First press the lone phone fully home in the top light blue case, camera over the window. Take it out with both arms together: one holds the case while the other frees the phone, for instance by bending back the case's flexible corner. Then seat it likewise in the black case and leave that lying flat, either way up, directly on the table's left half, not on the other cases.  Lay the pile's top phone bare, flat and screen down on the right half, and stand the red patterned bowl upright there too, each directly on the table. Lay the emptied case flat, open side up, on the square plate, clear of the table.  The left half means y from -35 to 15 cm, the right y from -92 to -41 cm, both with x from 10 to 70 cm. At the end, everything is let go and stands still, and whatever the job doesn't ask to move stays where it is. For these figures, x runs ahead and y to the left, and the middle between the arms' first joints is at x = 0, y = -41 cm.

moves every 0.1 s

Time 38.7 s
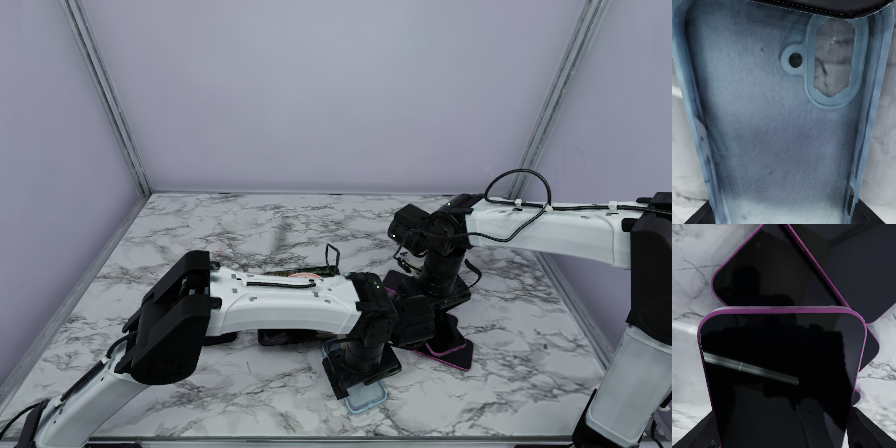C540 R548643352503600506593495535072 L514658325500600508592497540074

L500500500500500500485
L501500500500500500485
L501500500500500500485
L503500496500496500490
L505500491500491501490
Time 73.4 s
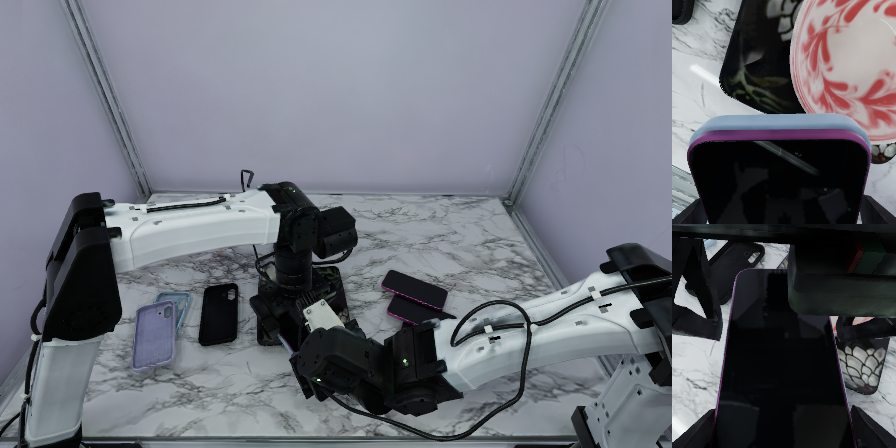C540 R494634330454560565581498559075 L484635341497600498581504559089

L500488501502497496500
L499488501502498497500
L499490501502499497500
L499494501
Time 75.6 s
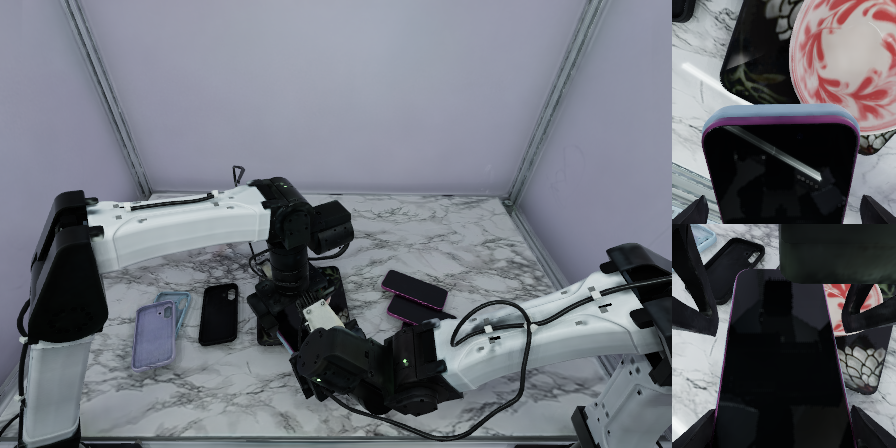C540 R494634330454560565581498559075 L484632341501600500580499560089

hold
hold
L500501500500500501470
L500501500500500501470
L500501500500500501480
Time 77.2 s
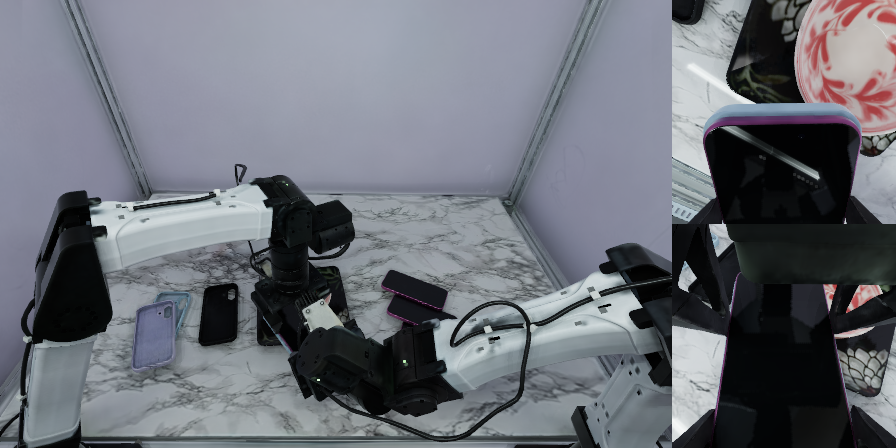C540 R493633330453559566581500559075 L483631341498600499580502561071

R504517499 L491474510500502500490
R507520499499501497490 L489474519500503498490
R509522498499500495490 L484477528502507496490
R510524497498500494490 L480480536504510495490
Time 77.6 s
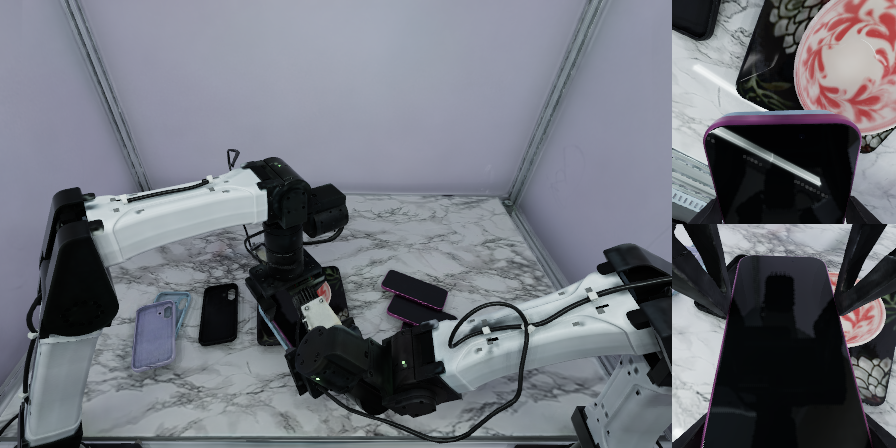C540 R491632330451556567582501558075 L480627345498600497581503559071

R510524496498499494490 L464489539506518495490
R510524496498499494490 L452494538508526495490
R511518503498494494490 L439502534509531495490
R509507511498489496490 L433501533510534494490
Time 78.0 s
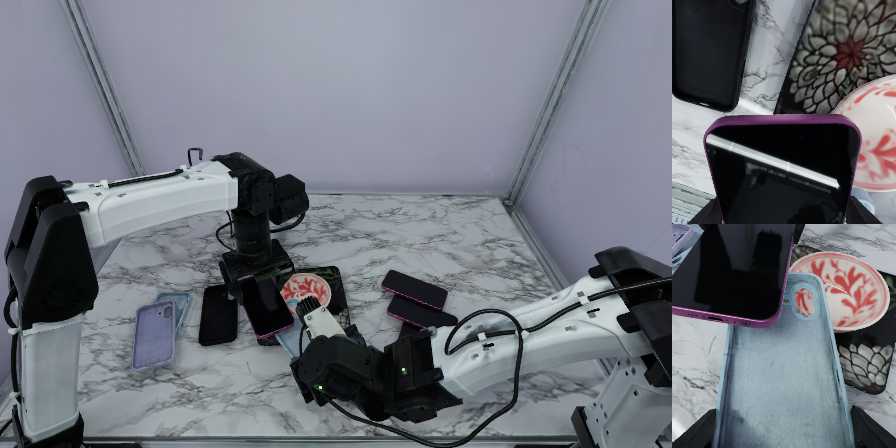C540 R494638329453560565580498560075 L464631355498600496590504544071

R515492530499485498490 L436503534512532493490
R521476547500483502490 L440508534512530494490
R528468560501482504490 L456515528511523495490
R531470563502481504490 L469520523510517496490
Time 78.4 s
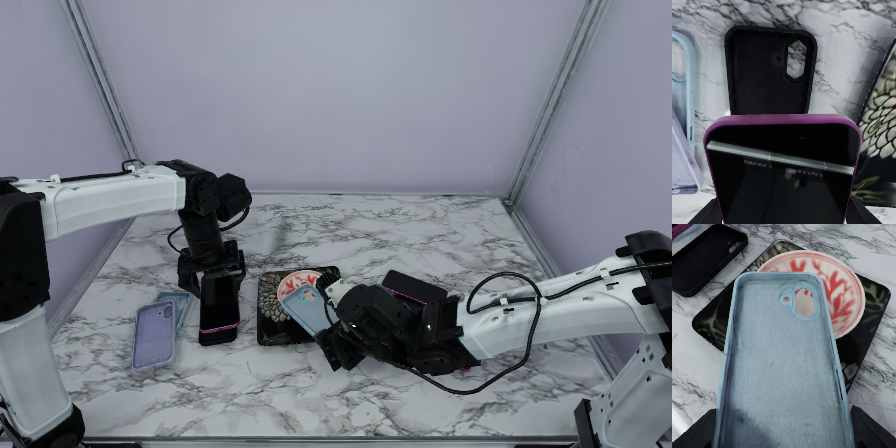C540 R501638342449563559575498567075 L445637361500600498596500527071

R528478559502478504490 L487521516509510496490
R527484555502477504490 L497520511509506496490
R528489554503477504490 L503515510508503497490
R529491555504478504490 L503513509508502497490
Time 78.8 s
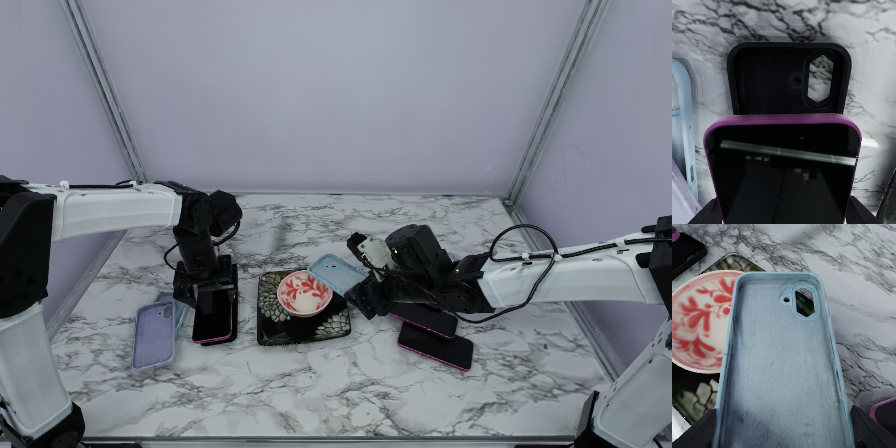C540 R516636366442563551567500575075 L440648362501600499598499521071

R525496552504481504490 L503510507506502498490
R521501550503484503490 L500512504504502499490
R511494541504488504490 L500507503503501499490
R506487534505491505490 L501503504503501499490
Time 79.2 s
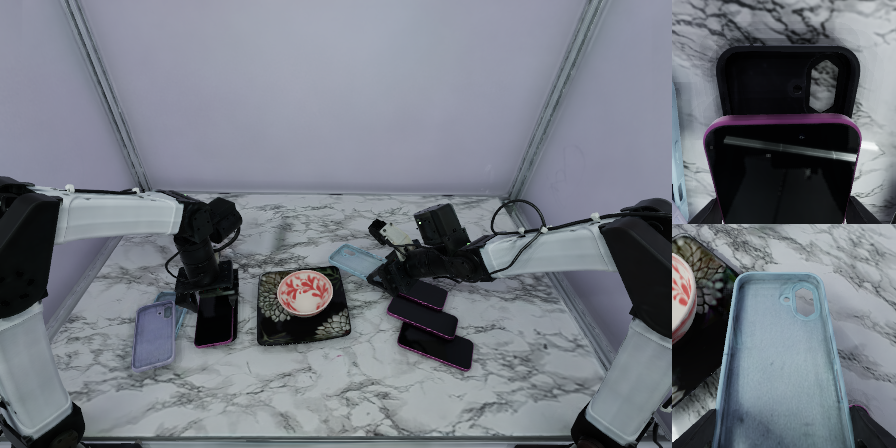C540 R527641382439565545561501579075 L440651362502600501598498521071

R499482520505493505490 L501500505503501499490
R495482512504494505490 L501499505503501499490
R493483507504495504490 L501499504
R494484506504496504490 L501499503
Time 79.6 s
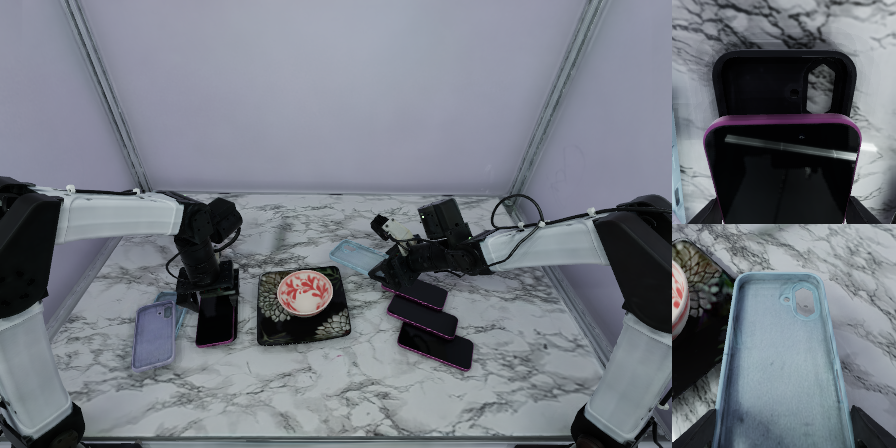C540 R527641384437564544558501581075 L440652363502600502598497520071

R495484507503497504490 L500499502
R495484507503498504490 L500498501
R496486507503498503490 L499498501
R498491505502499502490 L500497501
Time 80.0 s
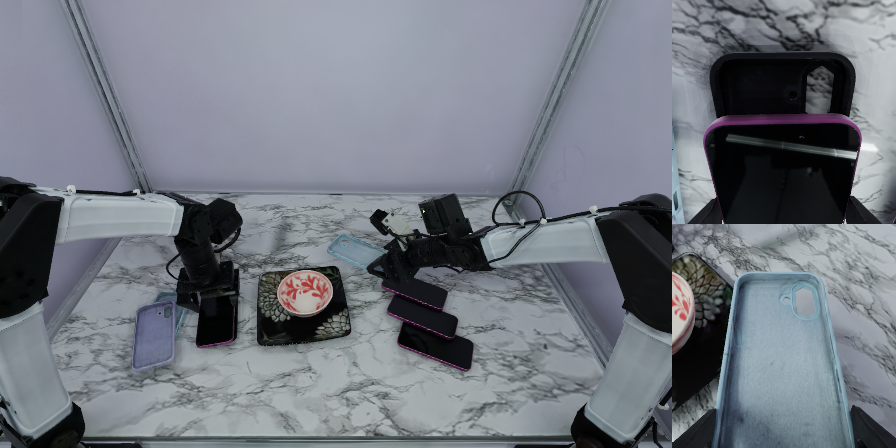C540 R526638385435562544557501582075 L440652363503600502598497520071

R499496502 L500497501
L500497501
L500497501
L500497500
L500497500
L500500504
L499502508
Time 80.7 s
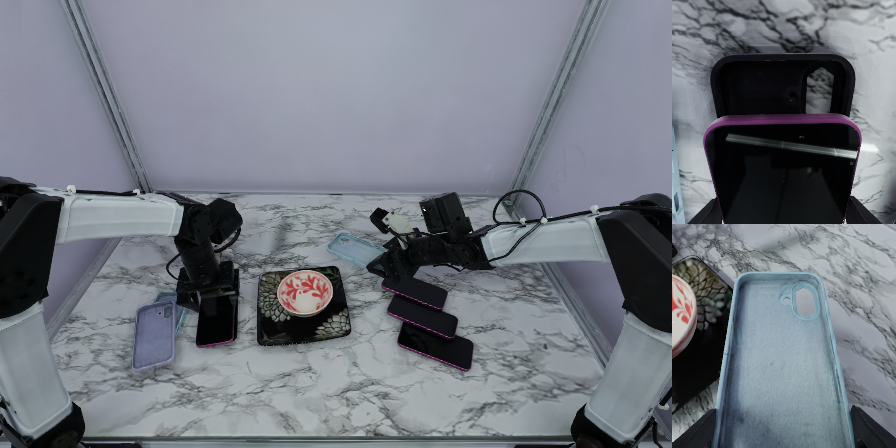C540 R526637385434561544556501583075 L440652363502600502598497519071

L498504512
L499507515
L498509518
L499510519
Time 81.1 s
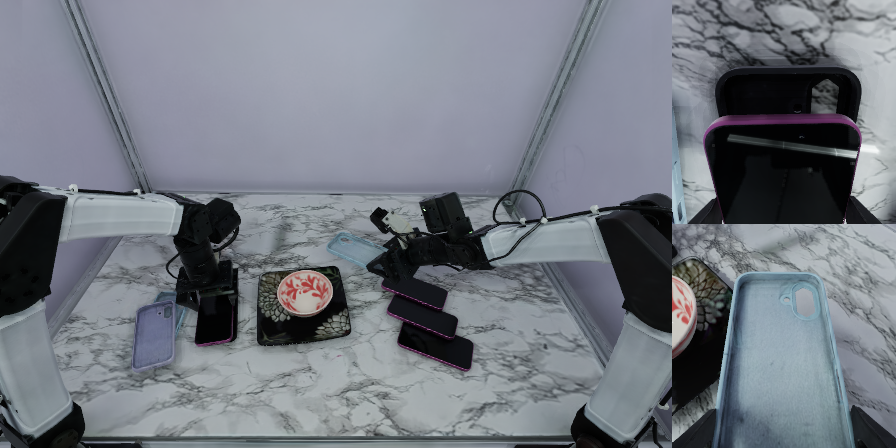C540 R526637386434561544556501583075 L439653364502600503598497519071

L501507517
L503503514
L504501511
L503501510
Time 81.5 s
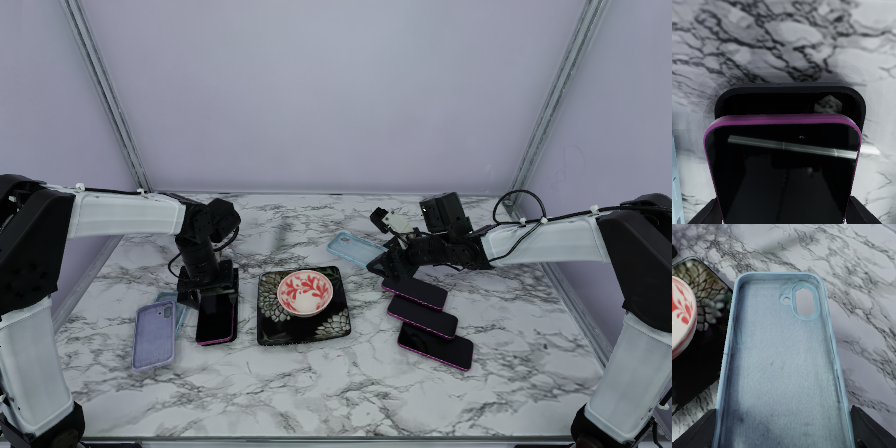C540 R526637386434561544556501583075 L438654366502600502598497519071

L503501509
L503501509
L503501508
L501501505
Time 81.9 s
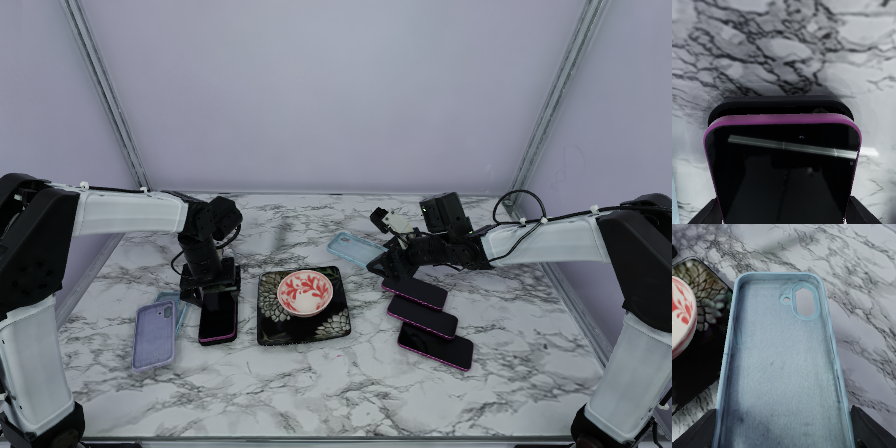C540 R526637386434561544556501583075 L439655368503600503598497519071

hold
hold
hold
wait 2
L501500499500501500514
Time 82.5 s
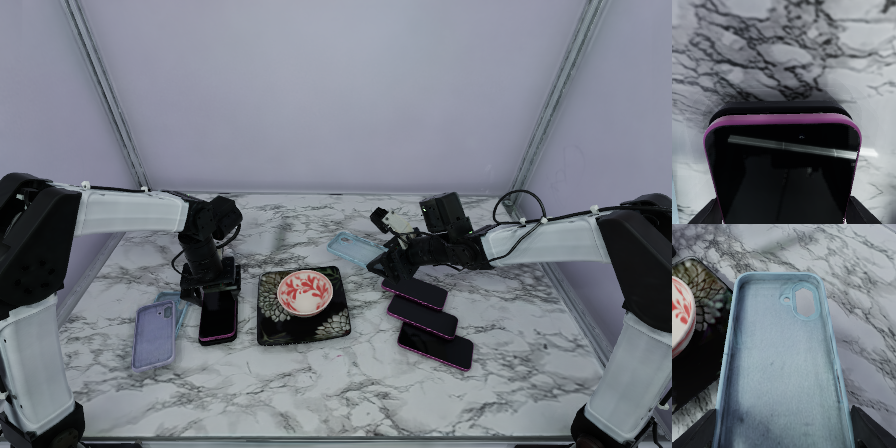C540 R526637386434561544556501583075 L439655369503600503598497519072

L501500499500501500514
L500500499500501500512
hold
hold
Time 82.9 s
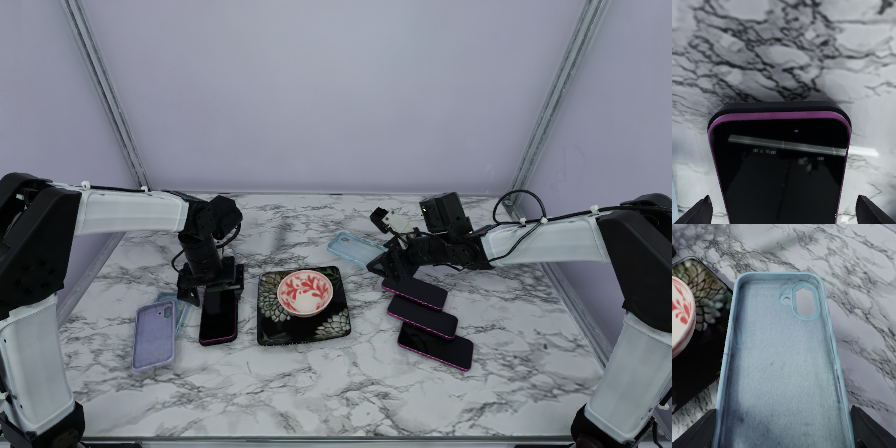C540 R526637386434561544556501583075 L439655369503600503598497518084

hold
L501499494498500500500
L501497489497499499500
L502496486496499499500
L501494484496498499500
L500494485496498499500
L500494487497498499500
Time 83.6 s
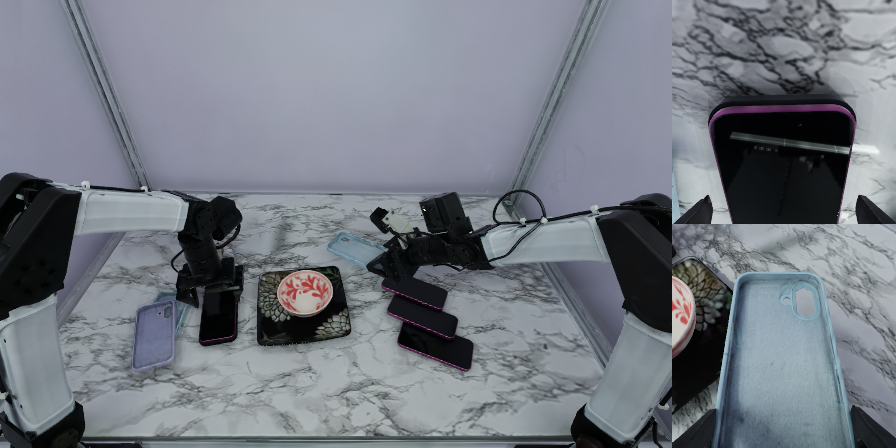C540 R526637386434561544556501583075 L439655368503600502598497518084

L500495489498498499460
L501495490498498499460
L501495491499498499460
L501495490499498499485
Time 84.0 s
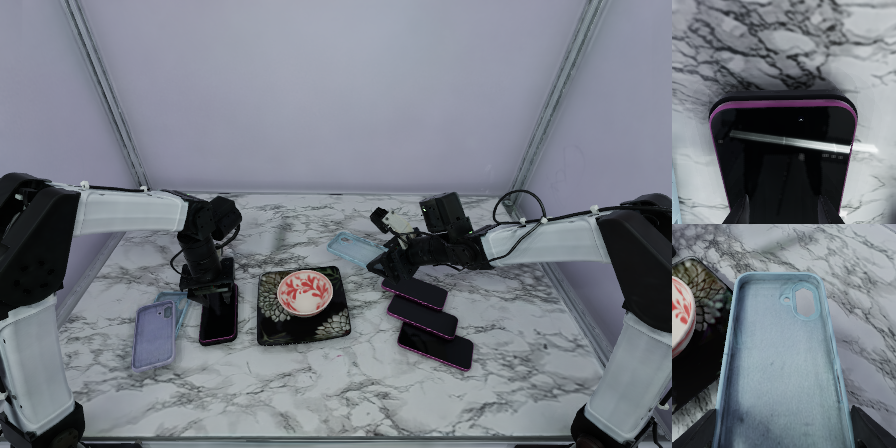C540 R526637386434561544556501583075 L439654367503600501598497519036

L500495491499499499491
L500498492
L499502494
L499504496
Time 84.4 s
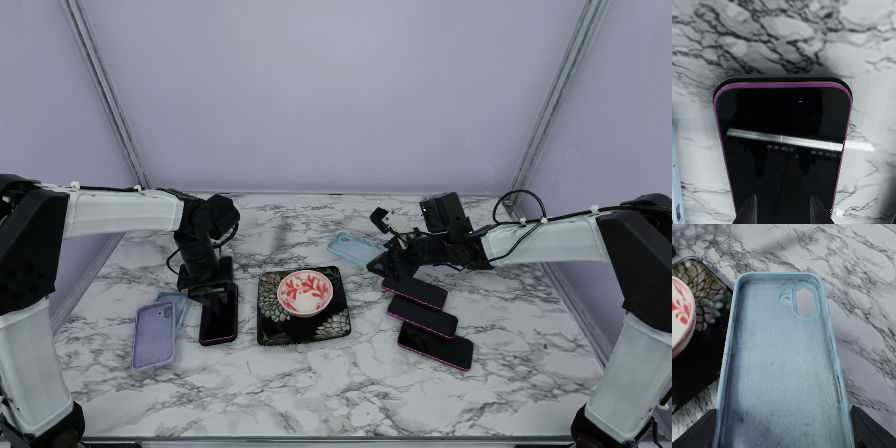C540 R526637386434561544556501583075 L439652366504600501598495520031

L500508500
L502511503501500500500
L502515504
L502519503
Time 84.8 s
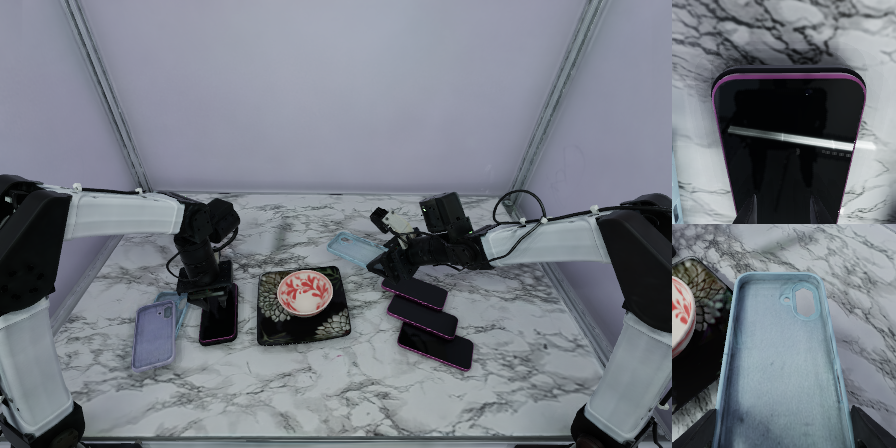C540 R526637386434561544556501583075 L439654364504600500598496520031

L502520504500500500500
L501521504
L501518504
L501516504
